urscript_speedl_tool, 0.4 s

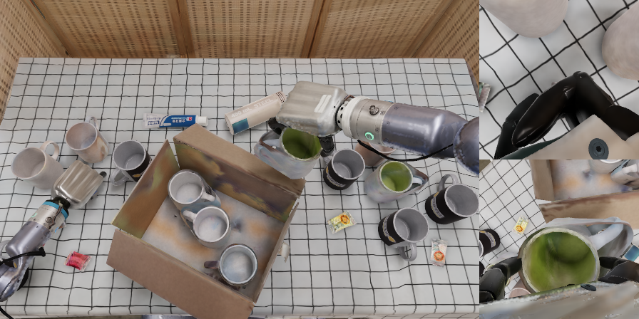R 118 557 257, 6 99 -15, -83 13 55, 79, tips -4 80 134, -11 146 143, -22 76 95, -35 84 77, -53 81 72. L -386 853 254, -21 97 14, 56 0 83, 48, tips -3 87 124, 11 130 140, 20 79 90, 36 82 80, 49 81 62. Camera 864, 1 93 37, 100 -1 0

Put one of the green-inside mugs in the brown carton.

speedl(in_tool([0.241, 0.008, 0.003, 0.16, -0.15, -0.96]), a=5) # right
rq_move(166) # right
set_thumb([0.000, 0.000, 0.000]) # right
set_index([0.000, 0.000, 0.000]) # right
set_middle([0.000, 0.000, 0.000]) # right
set_ring([0.000, 0.000, 0.000]) # right
set_little([0.000, 0.000, 0.000]) # right
speedl(in_tool([-0.001, -0.001, 0.004, 0.00, 0.00, 0.00]), a=5) # left
rq_move(137) # left
set_thumb([0.000, 0.000, 0.000]) # left
set_index([0.000, 0.000, 0.000]) # left
set_middle([0.000, 0.000, 0.000]) # left
set_ring([0.000, 0.000, 0.000]) # left
set_little([0.000, 0.000, 0.000]) # left
